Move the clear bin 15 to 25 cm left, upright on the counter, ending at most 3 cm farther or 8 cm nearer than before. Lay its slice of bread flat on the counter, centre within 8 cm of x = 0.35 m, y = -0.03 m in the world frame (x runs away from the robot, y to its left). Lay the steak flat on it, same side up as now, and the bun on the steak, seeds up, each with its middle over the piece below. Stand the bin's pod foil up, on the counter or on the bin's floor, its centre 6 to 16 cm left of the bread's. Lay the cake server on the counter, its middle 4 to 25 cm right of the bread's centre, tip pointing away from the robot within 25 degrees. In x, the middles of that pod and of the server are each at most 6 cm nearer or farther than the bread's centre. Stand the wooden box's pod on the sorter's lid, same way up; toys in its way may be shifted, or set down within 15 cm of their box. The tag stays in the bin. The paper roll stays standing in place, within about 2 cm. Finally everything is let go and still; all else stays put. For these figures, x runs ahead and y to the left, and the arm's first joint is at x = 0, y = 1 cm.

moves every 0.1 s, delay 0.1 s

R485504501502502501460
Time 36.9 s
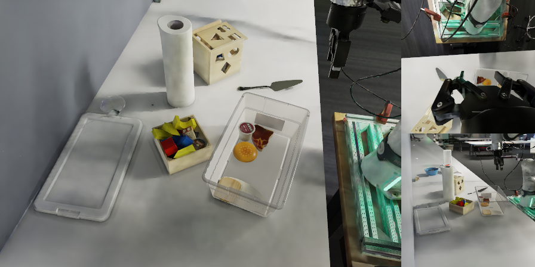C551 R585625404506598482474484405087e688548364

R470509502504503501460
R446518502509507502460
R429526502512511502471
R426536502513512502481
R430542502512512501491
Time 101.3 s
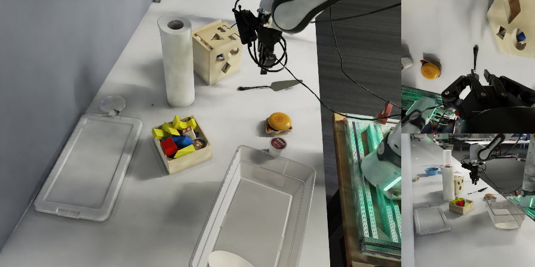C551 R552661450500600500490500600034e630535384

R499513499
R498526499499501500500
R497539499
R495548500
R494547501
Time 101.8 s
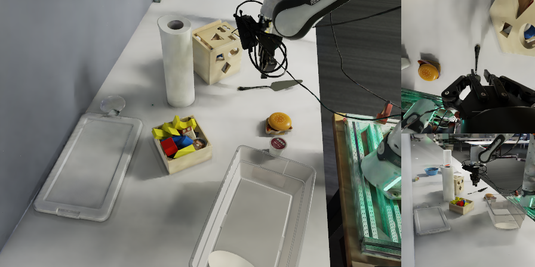C551 R553666449500600501491499600034e629535385

R494542502
R494533503
R494527503
R495517503
R496510502
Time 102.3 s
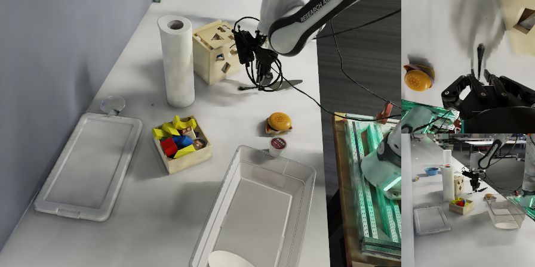C551 R553678449500600499491501600034e623538392

R496506503
R496505503
R497504502501500499466
R497504502501500499466
R497504502501500499469
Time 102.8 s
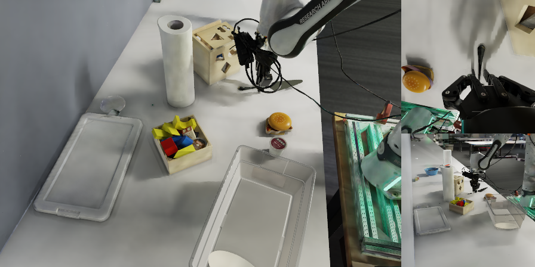C551 R553679449500600499492501600026e622538392

R497504502500500499480
R497504502500500499489
R497504502500500499493
R497497502500500499494
R497489502500500499494
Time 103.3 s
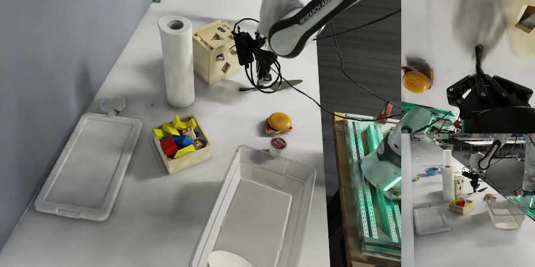C551 R553679449500600500492500600006e622538392

R497479502
R498469501
R500472500
R501479499
R502488498
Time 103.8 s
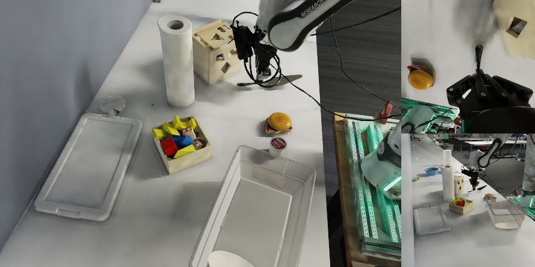C551 R551673450500600500492500600006e624537390

R502494498
R502496498
R502496498
R501496499
R500496500
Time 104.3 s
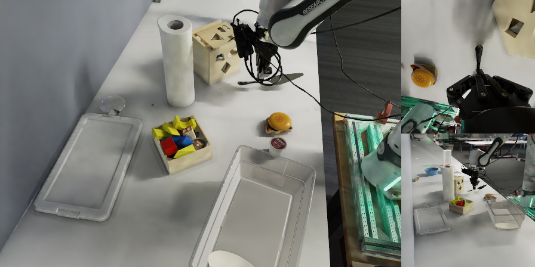C551 R552672449500600500492500600006e625537389

R500497500
hold
hold
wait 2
R505500496500486501494
R510499493500473501494
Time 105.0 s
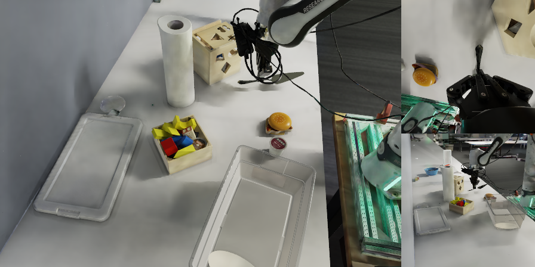C551 R552671449501600500491500600006e626536388

R516499491500459501494
R519498489500452501494
R520498489500447501494
R519498489500445501494
R518498489500444501494
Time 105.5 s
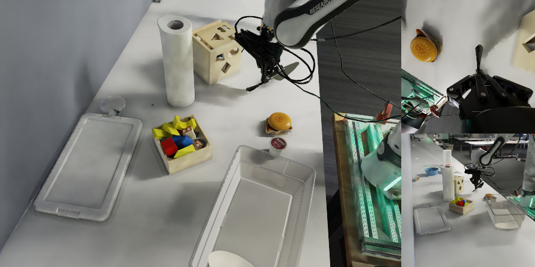C551 R556671447501600499443501582006e629535386

R517499490500444502494
R516499490500443502494
R516499491500443502494
R515499491500443502494
R515500492501443502494
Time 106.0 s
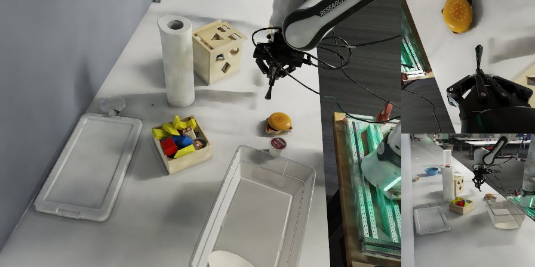C551 R561670443502600499404502526006e633534383

R515500492501443502494
R515500492501443502494
R515500493501443502494
R515500494502443502494
R516500494502443503494
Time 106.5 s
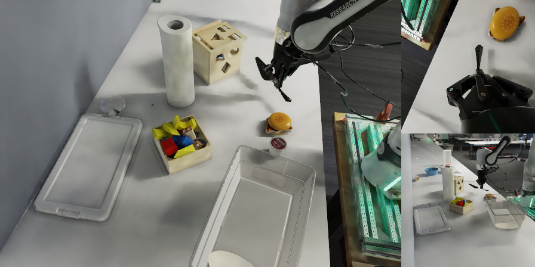C551 R566670440502600498409501458006e637534380

R517501493502443503494
R518502492502443503494
R519503491502443503494
R515510493502454503494
R511517495502465503494
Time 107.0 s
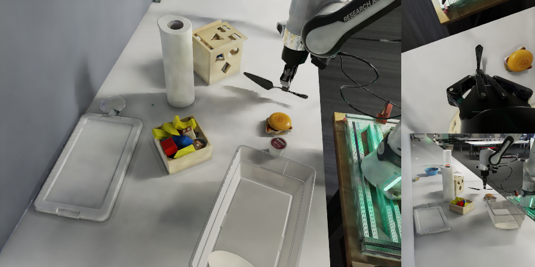C551 R572671437503600498457499410006e643533379

R506519498502478503494
R503519501502487502494
R500519504502492502494
R499520506502494501494
R498517506502495501494
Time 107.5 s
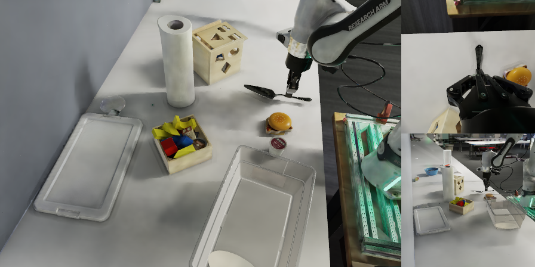C551 R574675434501600498477498403006e643533380

R498513506502496501494
R498509506502496501494
R498507506502497502494
R498506506502497502520
R498505506502497502520
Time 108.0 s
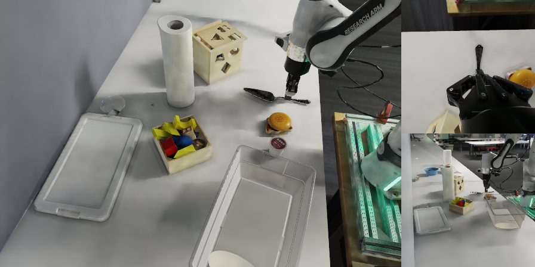C551 R574678435501600498478499402007e641534381

R500505504501497501519
R501504502501498500509
R501503501
hold
hold
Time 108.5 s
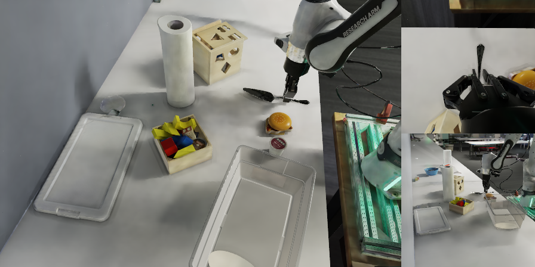C551 R574679436500600500480500402026e639534382

hold
hold
hold
R500486500
R500472500
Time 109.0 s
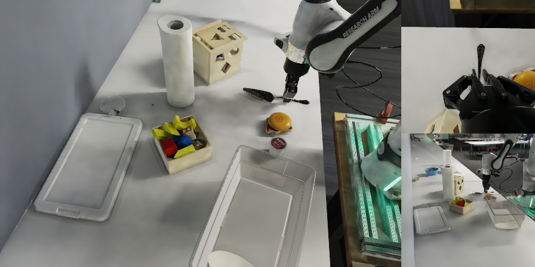C551 R574680436500600500481500402026e640534382

R489460491500499500500
R479452482500497500500
R462451466500494500500
R449453453499492500500
R440459444499490499500
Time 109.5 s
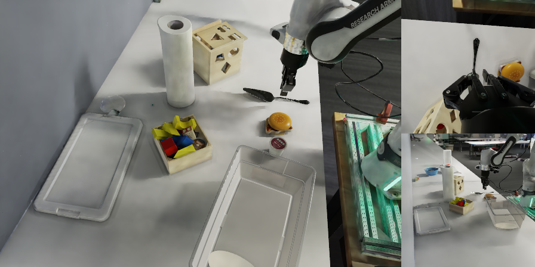C551 R567668432500600501488501401026e645533377

R435463440498488499500
R434468440498487499500
R433472441497486498500
R432477442497486498500
R430481442497485497500
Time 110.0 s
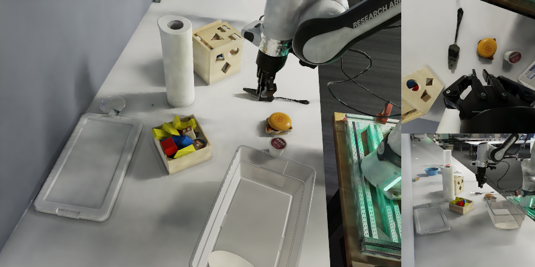C551 R543655412498600503508503400026e644533375

R428484441497485497500
R427486440497485496500
R426488439497485496500
R426489439497485496500
R425493439497486496500
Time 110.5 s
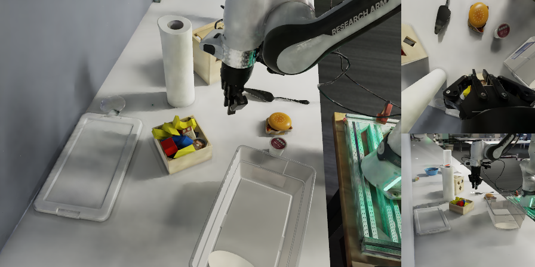C551 R518648391497600503530503405026e629535376

R425496440497486496500
R433504447498488496500
R441512454499490496500
R460520470499494496500
R476524482499497496500
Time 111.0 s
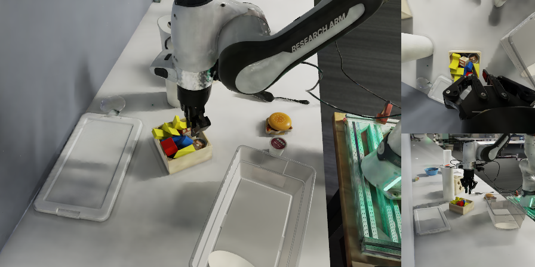C551 R494648372497600500544502410026e610540377

R489517490500499497500
R494507493
R495500493
R496496493
R497497492
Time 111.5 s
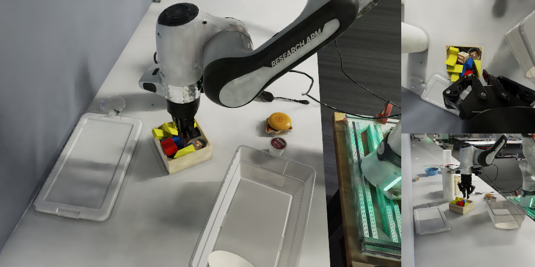C551 R491654371500600500546500411026e603544377

R498497492
R499498493
R500499495
R501500498
R501501499
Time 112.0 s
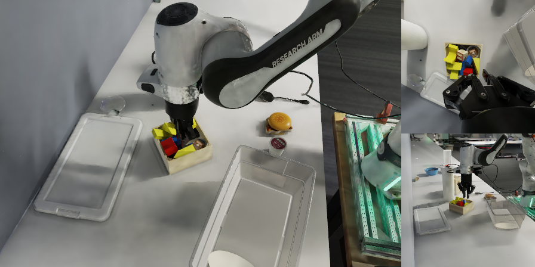C551 R490653369499600500547501412026e602544376

hold
hold
hold
R499509500
R499519500
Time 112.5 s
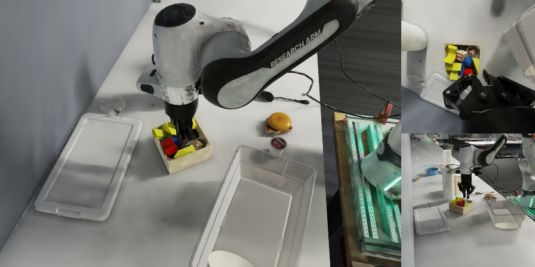C551 R490653369500600500546500411026e602545376

R499524500
R498526500
R497522501
R498518501
R499516501
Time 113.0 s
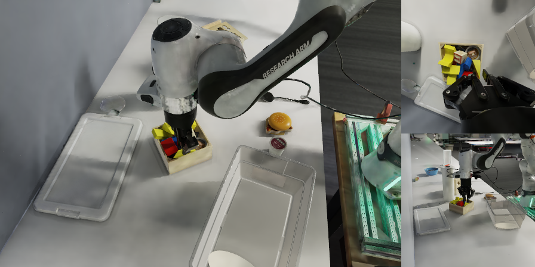C551 R490661368502600500546499411026e598547377

R499516501
R500511501
R501505501
R501501502500500502474
R501499502500500502474
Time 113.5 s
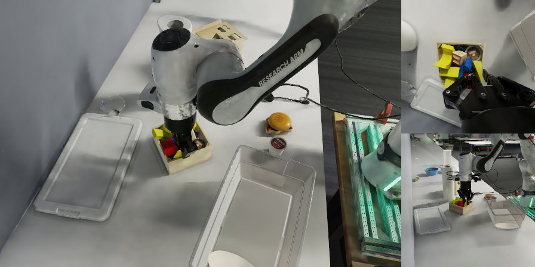C551 R490665368503600500546499411024e596548377

R501499502500500502478
R501499501500500502486
R501489501500500502486
R501478501500500502486
R501464501
R503453501
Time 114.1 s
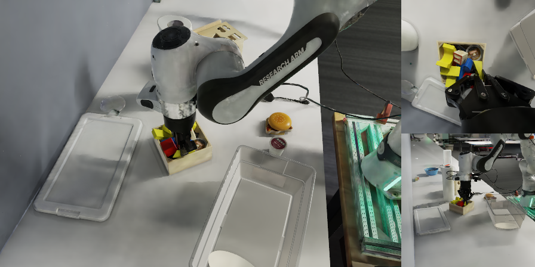C551 R489663368502600500546499411014e597547377

R505460501
R506473500
R507487499
R506496498
R506498498
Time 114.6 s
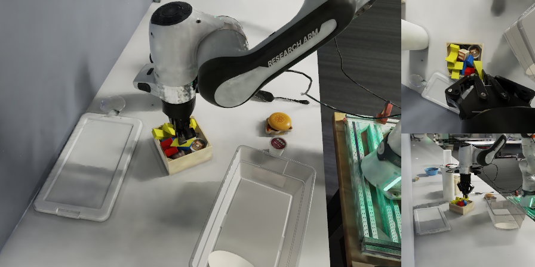C551 R489652369500600501545501411014e601545377

R505498498
R504498499
R504498499
R504498500
R503498500
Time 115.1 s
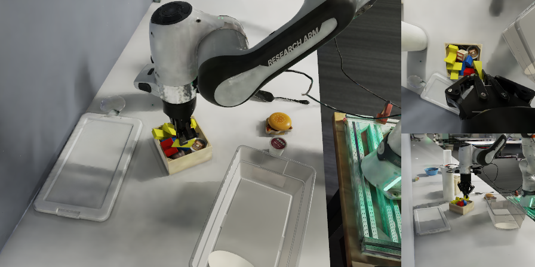C551 R489652369501600500545500411014e601545376

R502499501
hold
hold
hold
hold
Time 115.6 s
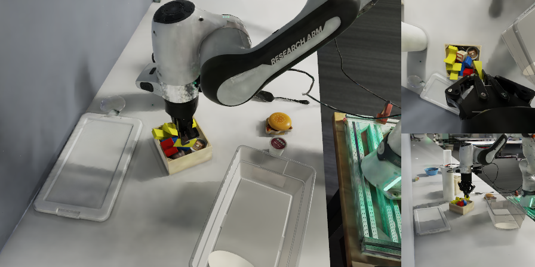C551 R490652368501600500546499411014e602544376

R498501501
R498501501
R498501501
R498501501
hold
R506496491503496495490
R513491481507493489490
R522500469514486479490
R525510460520481472490
R517533464519484476490
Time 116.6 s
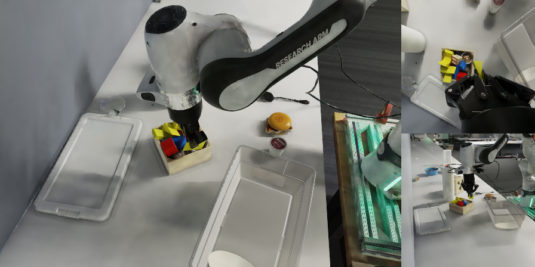C551 R498650364515599507554498416014e601545374

R506553472517489482490
R497561487512495489490
R493560497508499494490
R490543502505502498490
R488528503504502501490
